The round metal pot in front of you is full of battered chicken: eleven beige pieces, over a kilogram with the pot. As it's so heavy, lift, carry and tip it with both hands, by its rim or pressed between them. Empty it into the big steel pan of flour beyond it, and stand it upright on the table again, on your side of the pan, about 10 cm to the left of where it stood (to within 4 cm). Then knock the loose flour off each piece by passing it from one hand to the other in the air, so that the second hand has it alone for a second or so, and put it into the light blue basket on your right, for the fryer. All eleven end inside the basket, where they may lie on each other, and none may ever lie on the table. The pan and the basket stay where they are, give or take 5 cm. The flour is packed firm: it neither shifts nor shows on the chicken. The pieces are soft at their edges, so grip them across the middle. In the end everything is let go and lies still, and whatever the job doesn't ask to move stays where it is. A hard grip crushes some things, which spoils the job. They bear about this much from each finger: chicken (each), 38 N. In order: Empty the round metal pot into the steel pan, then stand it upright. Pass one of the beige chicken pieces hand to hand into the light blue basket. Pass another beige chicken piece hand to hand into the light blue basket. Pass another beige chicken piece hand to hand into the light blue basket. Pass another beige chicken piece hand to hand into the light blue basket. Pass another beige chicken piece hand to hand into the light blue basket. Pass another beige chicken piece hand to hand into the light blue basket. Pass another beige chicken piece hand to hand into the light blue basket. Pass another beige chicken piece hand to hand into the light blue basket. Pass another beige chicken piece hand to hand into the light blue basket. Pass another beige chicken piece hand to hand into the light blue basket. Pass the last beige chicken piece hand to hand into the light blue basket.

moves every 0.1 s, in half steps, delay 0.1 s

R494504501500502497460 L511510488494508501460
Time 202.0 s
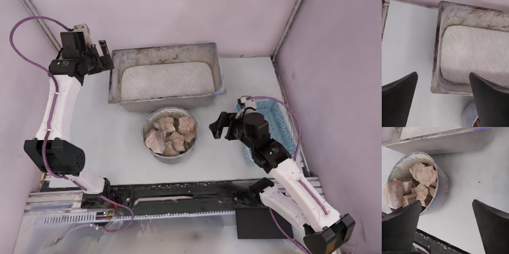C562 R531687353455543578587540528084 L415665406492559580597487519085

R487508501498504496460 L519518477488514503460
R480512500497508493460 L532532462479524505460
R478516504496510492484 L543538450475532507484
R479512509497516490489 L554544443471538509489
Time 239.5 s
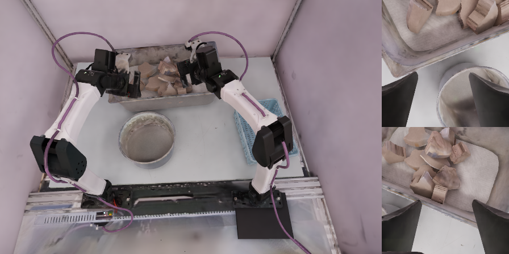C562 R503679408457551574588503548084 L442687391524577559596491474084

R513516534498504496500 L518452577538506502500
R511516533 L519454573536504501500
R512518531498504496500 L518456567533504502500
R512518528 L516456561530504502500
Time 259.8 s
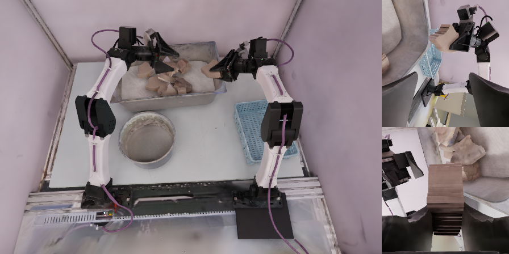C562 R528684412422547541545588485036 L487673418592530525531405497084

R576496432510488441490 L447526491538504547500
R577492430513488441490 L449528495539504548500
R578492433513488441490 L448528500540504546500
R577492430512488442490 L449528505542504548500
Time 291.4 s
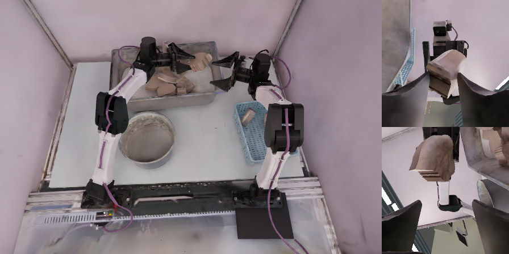C562 R525678408409510540498596471083 L506680424597511522504404528044

R504500518504508498500 L508532516
R503500517504508498500 L508534516
R503500517504508498500 L508532513
R502498514504508498500 L506524509
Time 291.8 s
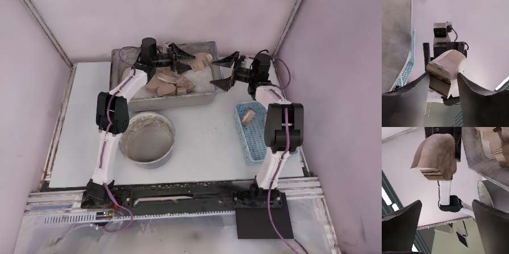C562 R525678408409510541497596471083 L507682425597510522503404528044

R502496511 L504508505
R501494506 L500494500
R500494503 L498488499
R500494500 L498490499
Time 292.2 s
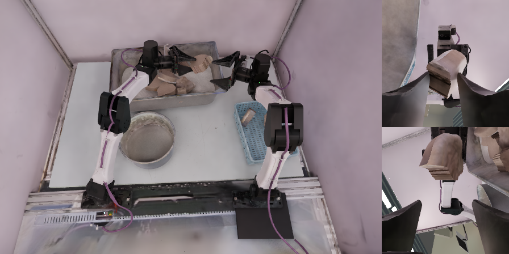C562 R526678410411510544497596472083 L508685426597510523503405530044

R498494499 L498492499
R498494499 L498494499
R498494499 L498496499
R498494499
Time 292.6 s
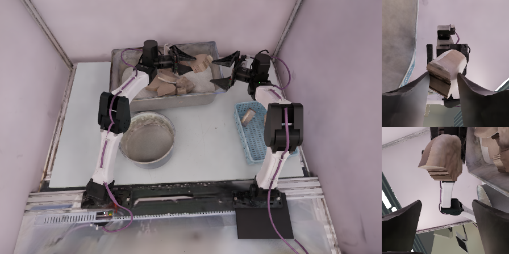C562 R525678410411510544497596472083 L508684426597510523503404529044

R500496500
R500496500
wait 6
R498494503503496490500
R497490508504492478500
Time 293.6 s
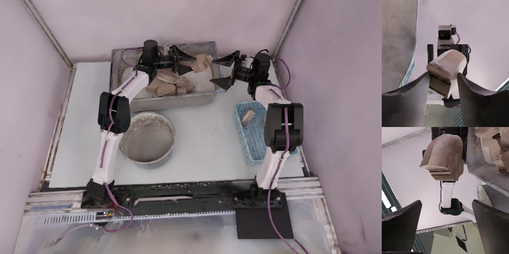C562 R525678410411510544497596473083 L508685426597510523503404529044

R496488516504488464500
R494502515501488454500 L500496497
R492528511492488450500 L501496498
R491552506484490447500 L500496497
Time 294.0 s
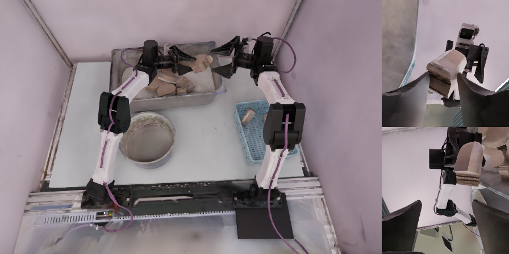C562 R524667415411517542513598487083 L508685426597510523503405530044

R478572504478492455500 L498496499
R469580502476494465500 L498496499
R456588500475496477500 L501496498
R448582507478500486500 L501496498
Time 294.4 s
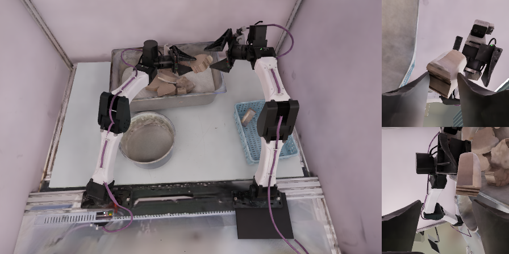C562 R520669419414533539532594489083 L508685426597510523503405530044

R452566512483502490500 L501496498
R458550514487504493500
R475532514490504497500
R491520513491506499500
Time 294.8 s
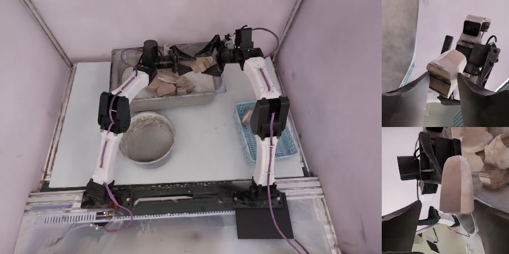C562 R511678420415540534537592484083 L508685426597510523503405530044

R500512510493506500491
R504508508494506501491
R503510507494504501482
R504510505494504501482
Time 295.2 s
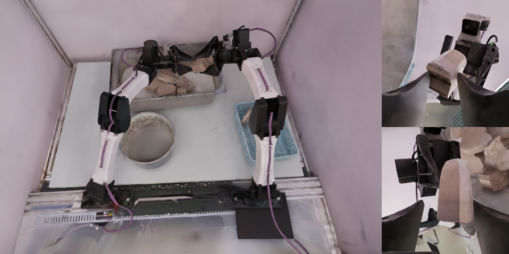C562 R510679420415540535537592484074 L508685426597510523503405530044

R505512504494504501482
R503508502496502499482
R502506501497502500482 L502504497
R502504501497500500482 L505506496
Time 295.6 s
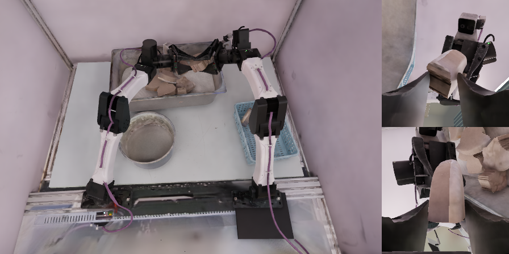C562 R510680421416541535537591482049 L507683427597510524503404529043

R502500501499500502482 L506508495
R502498501499500502482 L506508495
R502498501499500502482 L506508495
R500498500499500502491 L506508495
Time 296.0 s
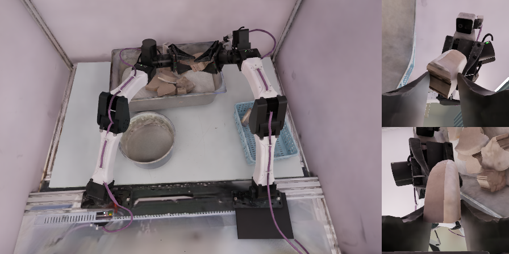C562 R511680421416542535537591481042 L507683427597510524503404529043

R500498500499500502491 L506508495
R500498500500500500491 L505508496497502500522
L505508496497502500522
L505508496497502500518
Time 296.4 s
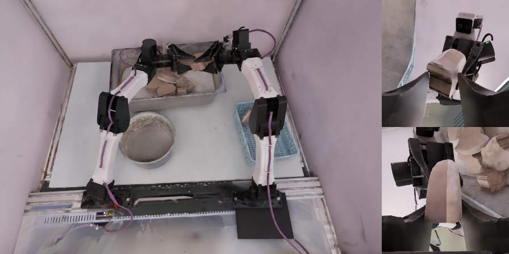C562 R511680421416542535537591480038 L508683426597510523503404529063

R500498497503498500482 L498508503
R500498497503498500491 L482508514
R501498498503498500491 L483508513
R501498498503498500491 L487508511
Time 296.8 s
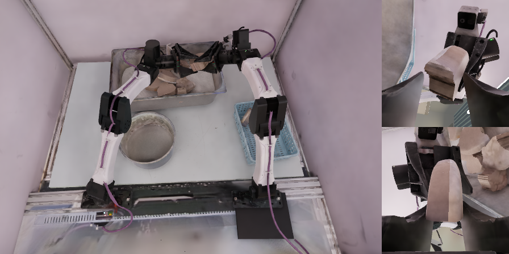C562 R511680421416541535536591480038 L510683424597510521503404529064

L477506508
L468506504
R513492492 L447504499
R528484485 L429494493
R546480477505498489490 L420488492508498503500
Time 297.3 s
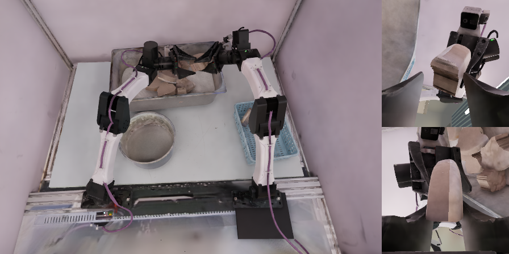C562 R511681421416542535537591480037 L507686424597511521504405532064

R564480470507496480490 L420478492516500504500
R576482459509494464490 L435476495531504512520
R580478454513492455490 L450486494536508521520
R579490448514492446490 L461500496542510530514
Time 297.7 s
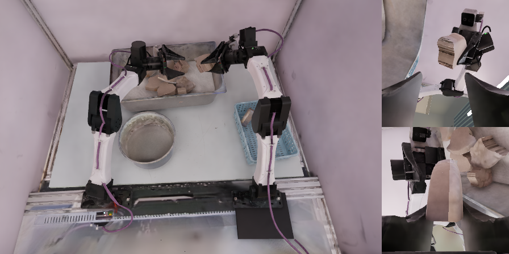C562 R519679420419547536545588485037 L495686424597513523506404528076

R579516441509492443490 L464506499547510534500
R582532434503494441490 L462518502548510537500
R585522430505494442490 L458540504544510539500
R587502427509494443490 L457554508541508542500
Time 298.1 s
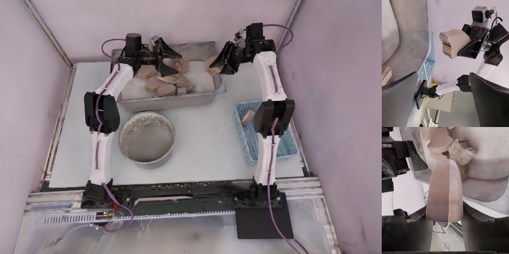C562 R529682416431562536565576493037 L490682424595520522520402504084

R588488423513494445490 L457570516538506542500
R587488420513494445490 L457586516536504546500
R586496422511494447490 L454592516533504546500
R585502423509494447490 L454588516536504546500
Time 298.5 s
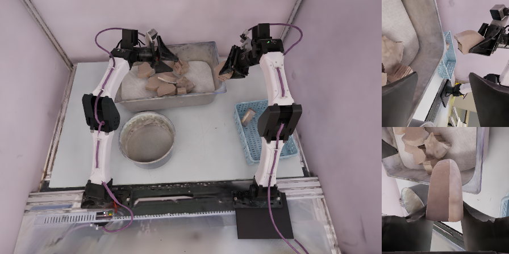C562 R540682407447575540582557502037 L485685424591533524538410479084

R584506425507496449490 L452580519539504545500
R583506426507496449490 L452576519542504545500
R581504425509496450490 L450572521542504545500
R581498428511496451490 L450570518544504544500
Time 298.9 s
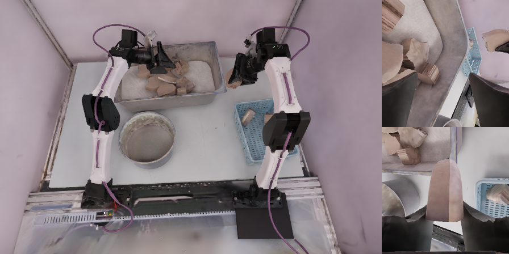C562 R549684399461583541591540506037 L480692426586542528550422463084

R582496431512496452490 L447558516544504544500
R581496435514498453490 L447540519551506542500
R582498438516498454490 L449518527560506540500
R579498438514498456490 L448516531562506540500
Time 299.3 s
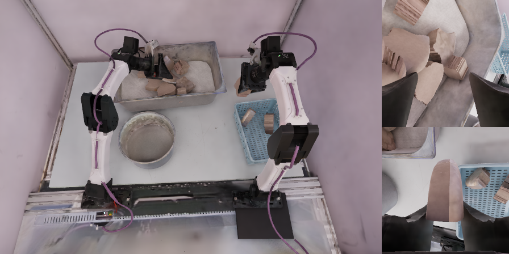C562 R558685389476587543597522511037 L475705425578554530562439451084

R579498438514498456490 L448520534561506542500
R578496440514498456490 L451520537560506540500
R576498439514498456490 L455522539556506538500
R576498439512498457490 L464512533546504528500
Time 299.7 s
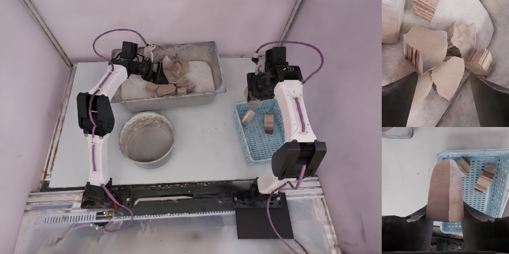C562 R567685378490587549599502516037 L469712426570560540567465435084

R572498441512500459490 L473498530536502521500
R559498456509500467490 L480488528527498514500
R552500461507502470490 L485486524519498508500
R548500468506502475490 L490484517515498506500
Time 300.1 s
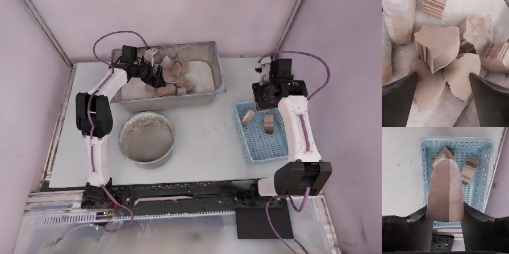C562 R573685372500585553598489518037 L467714427566560545568477430084

R546504467505502476490 L491484513512498504500
R543502467504504478490 L492484511509498504500
R536498474504504481490 L490484510508498503500
R531498478503504482490 L493482510508498503500
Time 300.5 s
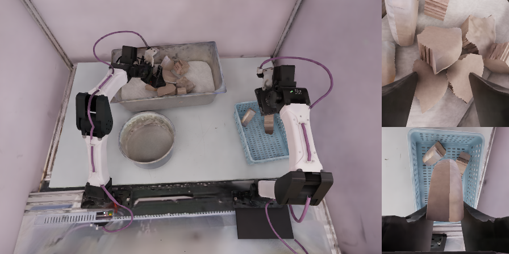C562 R578685368505584554596481519037 L466714428566559546568480430084

R531502478502504484490 L494484508506498502500
R530504475502506484490 L495488506
R530502475502506484490 L496494505
R529500477503506485490
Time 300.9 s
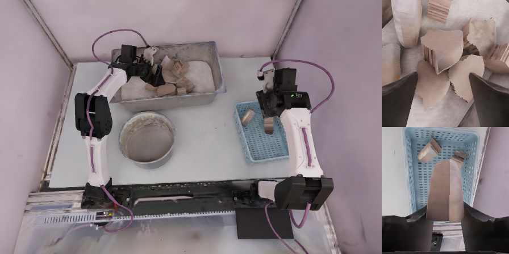C562 R580686365509583556595477520037 L466712429565559549569483429084

R526500482502506487490
R523502485501506488490
R520502490500506490490
R517502490500506493490
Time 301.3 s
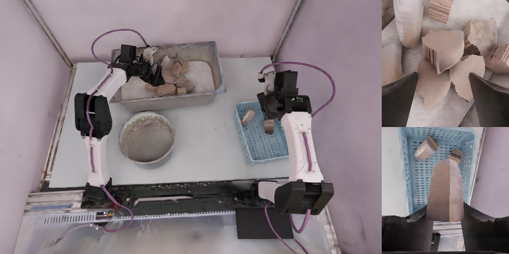C562 R581685364510582557595474520037 L465712429565559549569483430084

R517504490500506493490
R517504490500506493490
R514502491499506494490
R510498493501504496490
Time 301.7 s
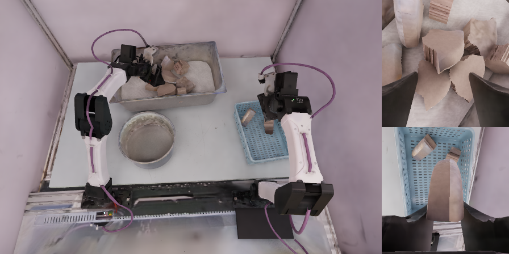C562 R582686364512582556594473519037 L465712429565559549569483430084

R507498497
hold
L501504498
L501506498
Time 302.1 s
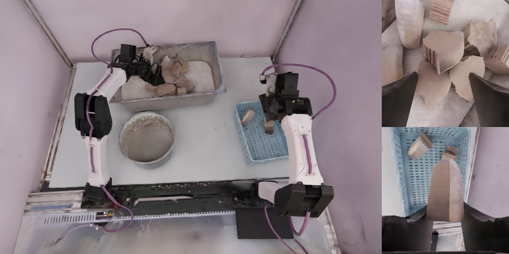C562 R583685363515581557594471517037 L465711430565558549569483430084

L501506498
R507516493497504493490 L500510500499506494500
R515528486497508488490 L500514503503514490500
R528544475494512478490 L501520506504524484500
R535548471495516472490 L503528510505532479500
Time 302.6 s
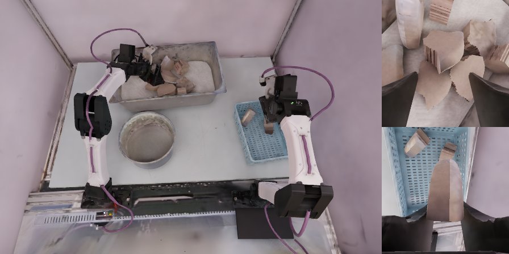C562 R585690361520582554593467515037 L464710430567556548567482428084

R538548471497518466490 L516540512504530481500
R540548472499518464490 L529544511503528482500
R543546474500518463490 L544542507501522488500
R545544476501520461490 L555534510501516491500
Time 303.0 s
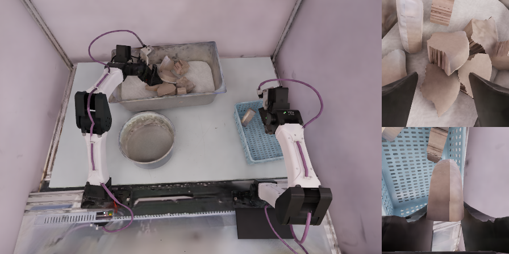C562 R591700355536580548588454511037 L464715433575550542558479422084

R545544476501520461490 L559530513502512494500
R544542477501522461490 L562532513500510493500
R541544480503520465490 L569538510499510494500
R536546484503520468490 L567544509496508495500
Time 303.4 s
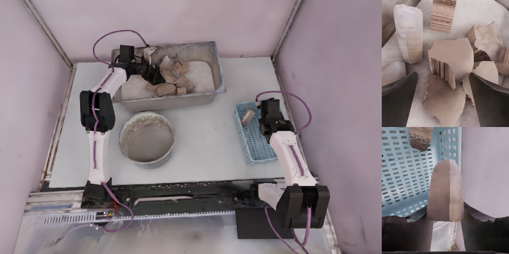C562 R596709350551575542580441508037 L468716436577548542556481420084

R525552493505514476490 L554540504494504495500
R516552502506510485490 L542532500492502497500
R507540507507508490490 L530526497492502497500
R505534511507506493490 L524524498494502498500
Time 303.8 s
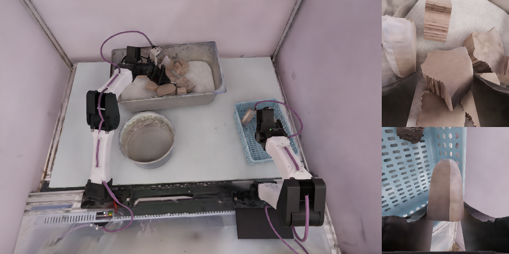C562 R599718347560570539575434505037 L473719438578547541554480418084

R502528511506504495490 L521526495494502498500
R501530508505504496490 L520530492493502500500
R500530503502504497490 L520532490491502499500
R500524503 L520532490491502499500
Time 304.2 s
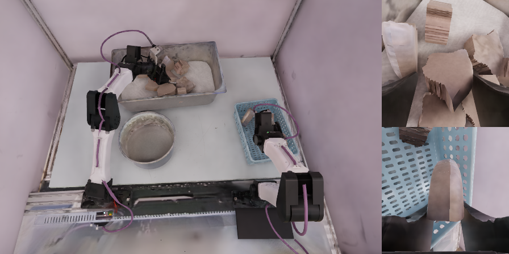C562 R600723348561568540574433503037 L474718439578546541554480418084

R500520503 L519528491493502500500
R499518502 L515520493
R500520500 L507514493
R500522497 L502514494
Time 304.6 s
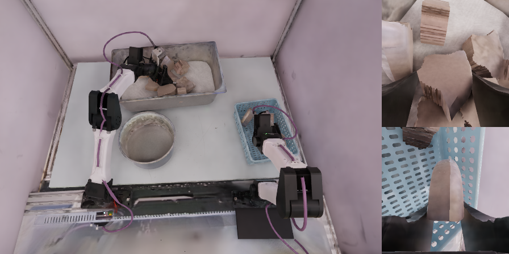C562 R600726349561568541574433502037 L476720438579546540554479418084

R500516497 L498512496
R500510497 L498512496
R501504498 L498512496
R500504497501504496519 L498510496497500500491
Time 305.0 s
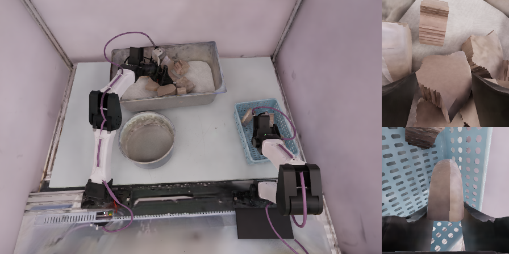C562 R600728349561568541574433502037 L476720438579546540554479418084

R501504496498504496519 L498510496497500500491
R500504493498504496516 L498510496497500500482
R499506494 L494510498496498502482
R499504494 L494510498498498503482
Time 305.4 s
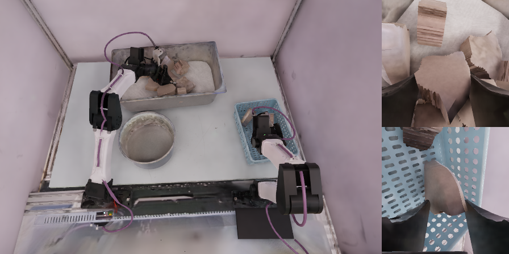C562 R600728349562567541573431501055 L477720438580546539553478418071

R498504496 L493510500498498503482
R498504496 L494510498498498503482
R498504496 L494510498498498503491
R498504496 L497510498499498502491
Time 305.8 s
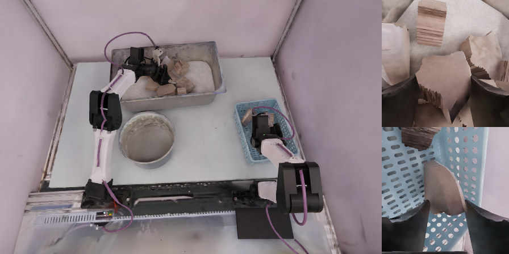C562 R600728349563566540572431499055 L477720438580546539553478418068

R498504496 L497510498499498502491
R498504496 L497508498
R498504496 L497508498
R498504496 L497508498
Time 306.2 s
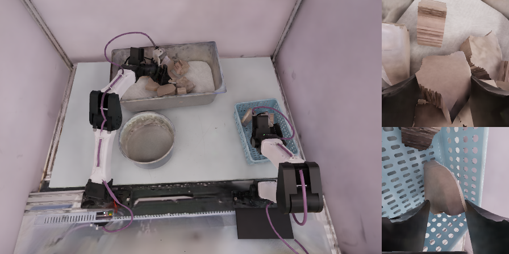C562 R600728349563566540572431499055 L477720438580546539553478418068

R498504496 L497508498
R498504496 L498508496
R498504496 L498508496
R497504498 L498508496
R497504498 L495508496
R497504498 L496508495
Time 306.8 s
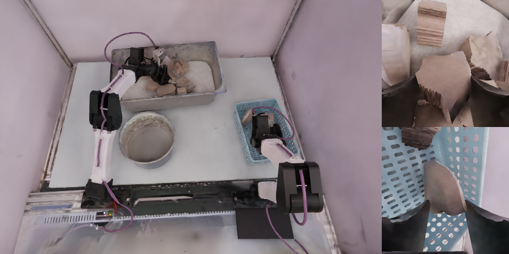C562 R600728349563566540572431500055 L477721438580546539553478418068

R500504497 L496508495
L496508495
L496508495
L496508495
L496508495
L496508495
L496508495
L496508495
L496508495
L498508496
L496508495
L498508496
L496508495
L498508496
L496508495
R488498499 L493494493
R478496499 L487480491
R459484492 L481452486
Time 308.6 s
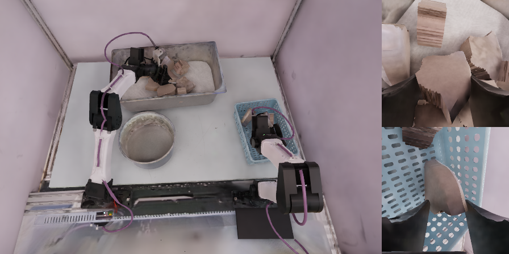C562 R600728348564566540572431500056 L477721438580545539553479418068

R441474490 L474424481
R449474493 L474422481
R461450489504506505500 L477412484498502499490
R474424488506510502500 L484400488505502496490
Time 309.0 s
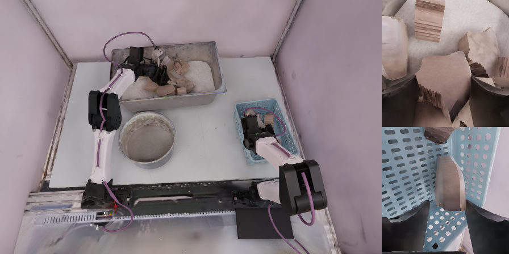C562 R592727346562568539572431506056 L476720436578550538554476419068

R476410495510508500500 L489394495510504493490
R482390512517506500500 L499390502515504489490
R493384513517506500500 L505388504519506487490
R499382514516506499500 L509384504521506485490
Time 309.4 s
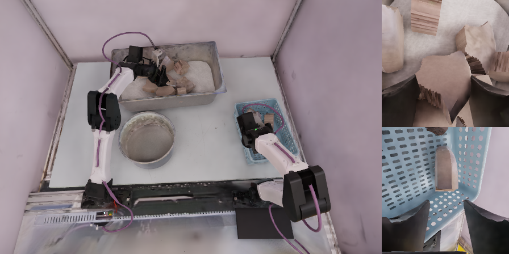C562 R588719344560571537574433506056 L475720433577553535554473420068

R489394529520506510528 L516380502522508484490
R480410538522508521528 L524374500521510481490
R468430548525510533521 L531370498524512478490
R461442558528512543500 L538364495525514476490
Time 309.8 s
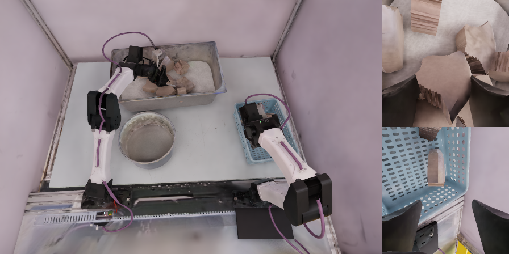C562 R586708346556573539579439503083 L475720433578553535554473420068

R458452566528514547500 L544360494526516474490
R469462554524512535500 L537360497528514475490
R480466542520508520500 L536362499528514475490
R476462544522508524500 L541358498528516475490
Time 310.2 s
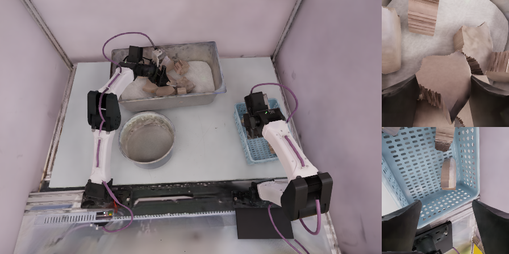C562 R580705352542582540590457495083 L475720433579551534553472420068

R484460543522506518500 L540358499528514475490
R488458543522506514500 L536360501529514477490
R496460536521504505500 L532360503529512477490
R485456548524508518500 L536356504532514476490
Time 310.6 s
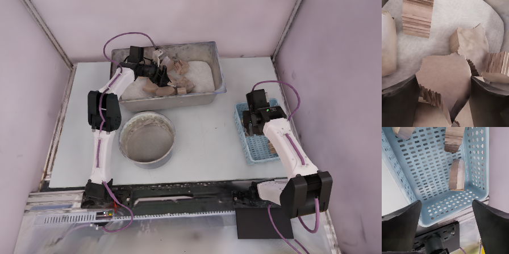C562 R578705353535585540593464493083 L477719432580550532551470420068

R489456549524508515500 L534358505531512478490
R492454549523508512500 L534360505531512478490
R498458540522504504500 L532360503531512478490
R501460536522504501500 L529360504531512478490
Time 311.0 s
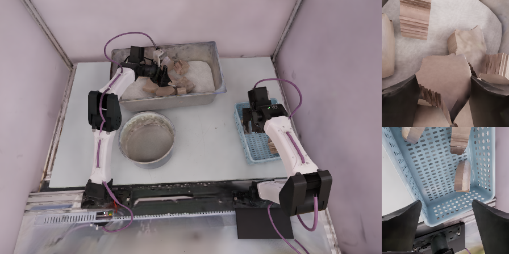C562 R576705355531586540595471491083 L478719432581550532551470419068

R490452552527506514500 L535356503532514476490
R490452552525508513500 L533356502532514476490
R476452564527510527500 L539356501532514476490
R465458569526508536500 L542366496529516477490
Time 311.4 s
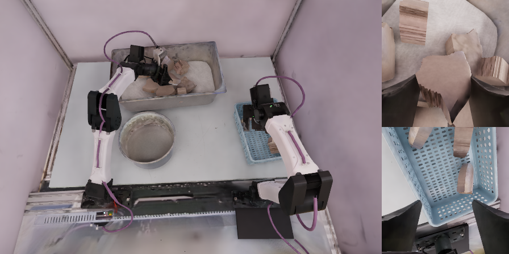C562 R575702357527586543596476488083 L479715432582547532549471418068

R457460577528510547500 L546376494526516477490
R449454584529510553500 L547382492526516477490
R444452588529508555500 L545380493526516477490
R440450590529506555500 L545380493528516475490
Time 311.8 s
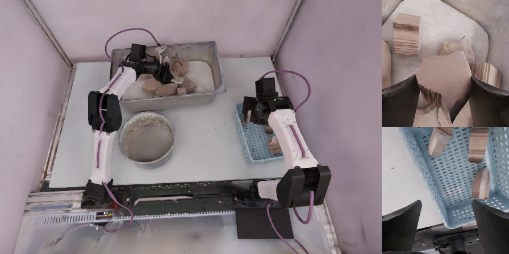C562 R570701363511589545598497481083 L483712431585542531545471416068

R440448590528506557500 L540380492526516477490
R439446592528506557500 L540380492526516477490
R438444593527504559500 L540380489526516477490
R438442593527502559500 L540378489528516475490
